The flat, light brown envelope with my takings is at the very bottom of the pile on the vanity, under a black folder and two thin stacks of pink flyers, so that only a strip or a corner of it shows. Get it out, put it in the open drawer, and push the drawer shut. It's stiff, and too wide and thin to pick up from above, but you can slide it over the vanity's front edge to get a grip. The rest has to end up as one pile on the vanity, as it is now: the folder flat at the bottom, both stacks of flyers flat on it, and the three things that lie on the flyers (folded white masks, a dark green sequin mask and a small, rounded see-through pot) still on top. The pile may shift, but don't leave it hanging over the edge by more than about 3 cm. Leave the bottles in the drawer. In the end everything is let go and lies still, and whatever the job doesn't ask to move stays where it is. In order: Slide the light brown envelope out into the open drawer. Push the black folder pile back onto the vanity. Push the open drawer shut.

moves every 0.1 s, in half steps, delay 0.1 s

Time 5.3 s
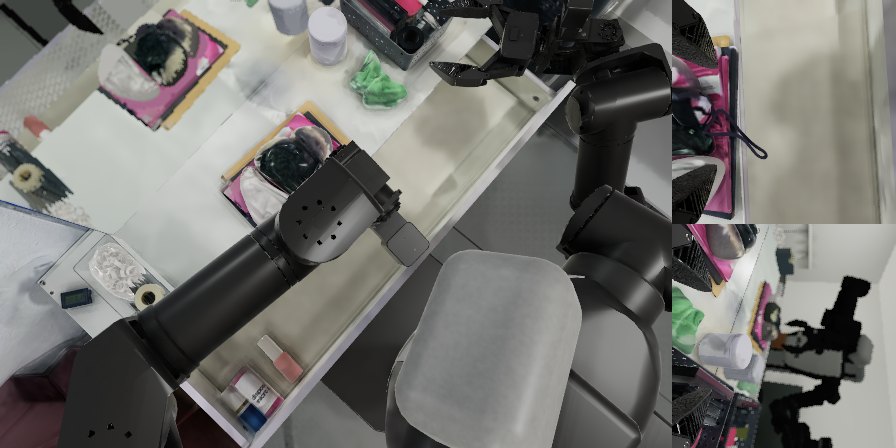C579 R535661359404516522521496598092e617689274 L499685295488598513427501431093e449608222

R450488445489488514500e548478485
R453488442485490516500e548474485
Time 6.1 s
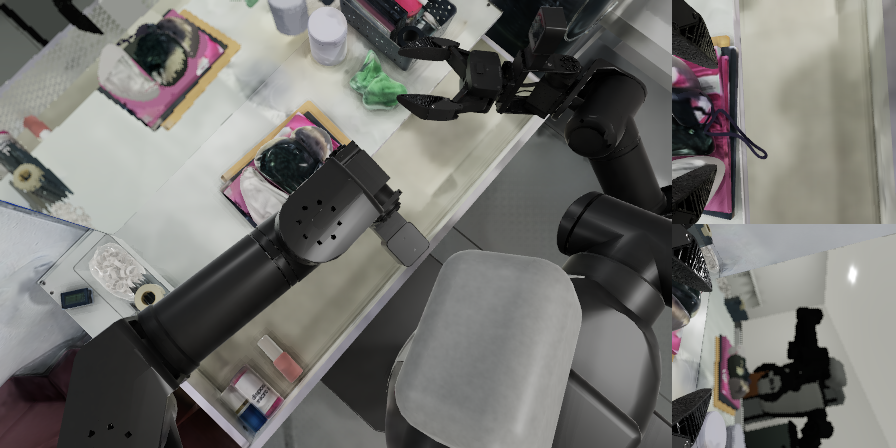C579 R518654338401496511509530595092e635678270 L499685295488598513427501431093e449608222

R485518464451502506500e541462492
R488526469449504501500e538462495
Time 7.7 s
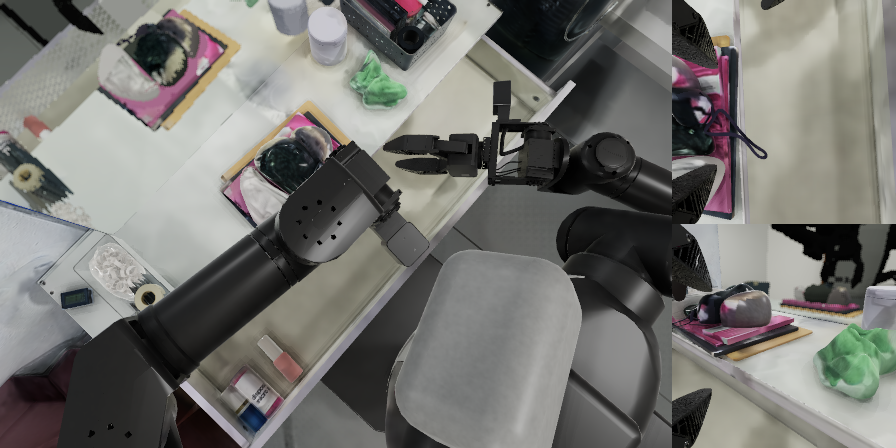C579 R519688315407536513536593499092e654654268 L499685295488598513427501431093e449608222

R501508493e503496500
R501502496
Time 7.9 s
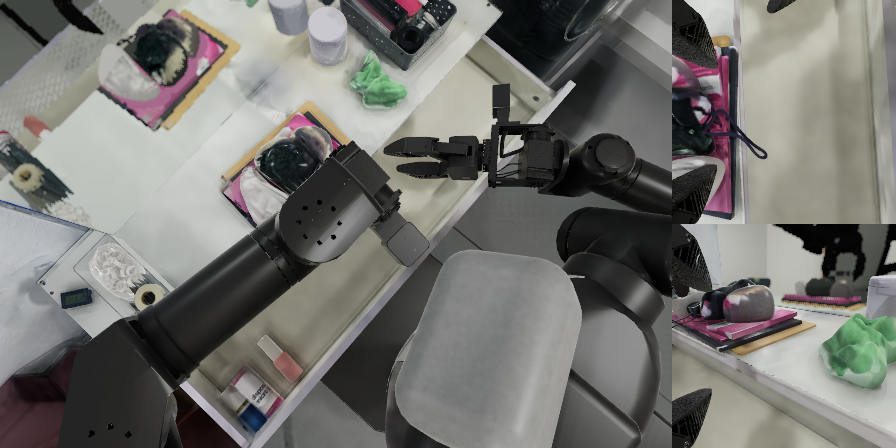C579 R520689314408537512537593496092e655653268 L499685295488598513427501431093e449608222

hold
hold
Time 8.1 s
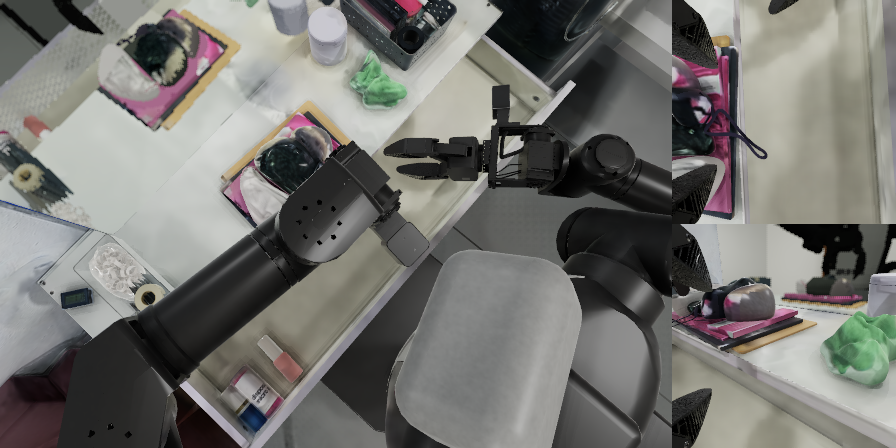C579 R520690314408537512537593496092e655653268 L499685295488598513427501431093e449608222

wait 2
R493508504500500500496
R489516509
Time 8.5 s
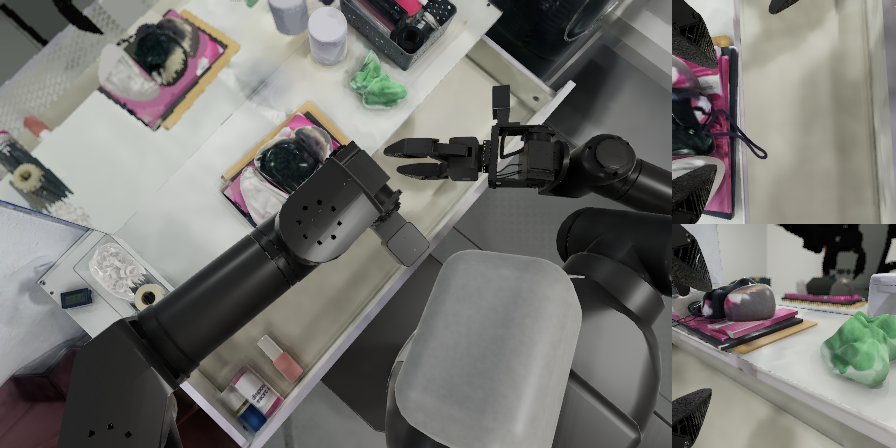C579 R520690314408537511537593496092e654653268 L499685295488598513427501431093e449608222

R485522513500500503487
R483522515500500506489
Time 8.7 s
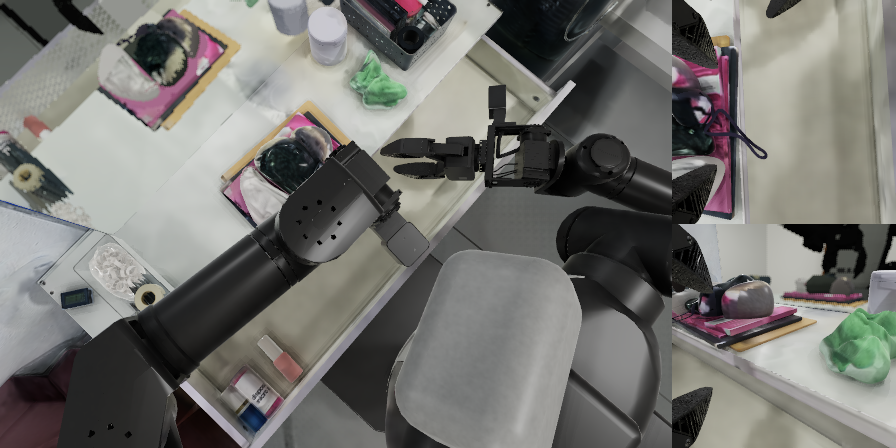C579 R518691315408537511537593496089e654654270 L499685295488598513427501431093e449608222

R483524515500500503492
R485522513
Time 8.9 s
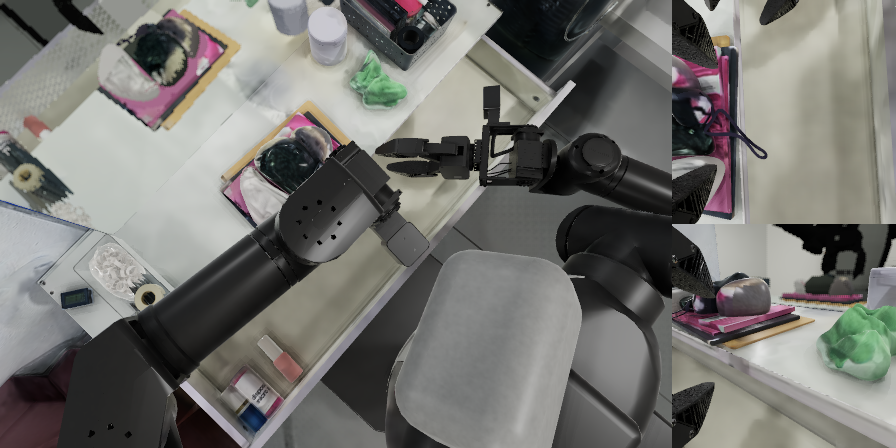C579 R517693316407535511535594496081e653656272 L499685295488598513427501431093e449608222

R489514509500500503500
R490512510500500503490
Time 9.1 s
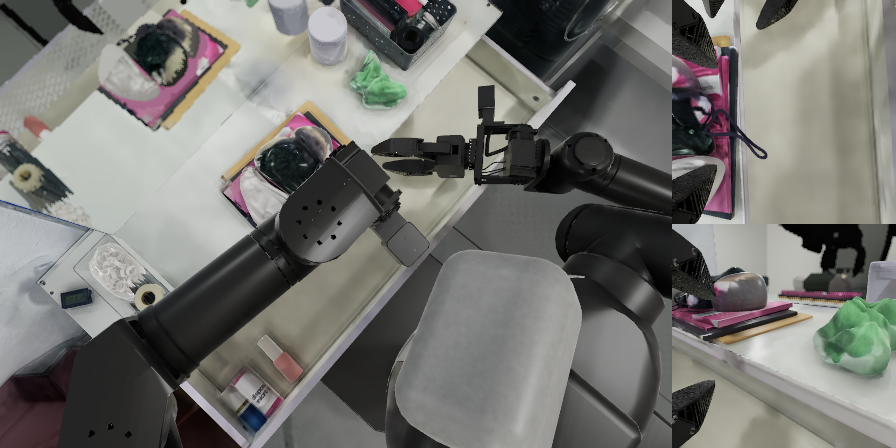C579 R515695317407535511535594496079e652657273 L499685295488598513427501431093e449608222

R490514510499500501490
R488512510500500503491
